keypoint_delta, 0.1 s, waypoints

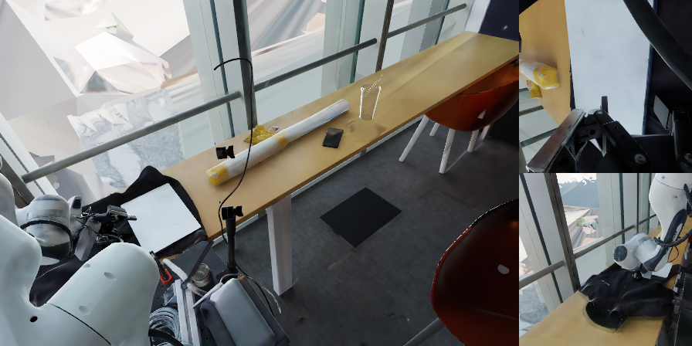R -513 822 704, 64 63 45, -51 78 -37, 57. Camera 863, -5 66 75, 100 7 0

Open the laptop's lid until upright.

R505493502497506498501498502
